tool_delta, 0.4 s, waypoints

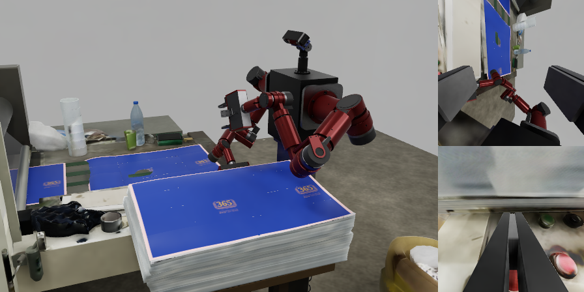R 108 845 1704, 29 53 -80, -94 1 -34, 0. L 21 472 1644, -53 43 73, -15 -90 42, 78. Camera 911, 0 34 94, 100 0 0

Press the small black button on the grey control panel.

R523502418499500500576 L500500500500500500499
